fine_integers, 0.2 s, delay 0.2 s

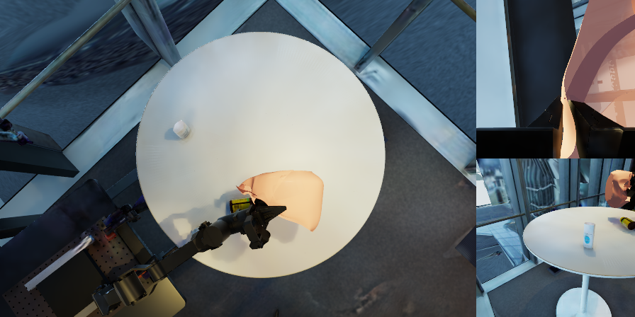R 613 -170 281, 83 -40 39, 47 13 -88, 3. Camera 554 -73 1185, 7 9 -99, 72 -70 -1
61322,-16979,28146,-5139,12069,-14766,328

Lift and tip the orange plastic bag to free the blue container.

60814,-19446,27342,-4026,11857,-14012,0
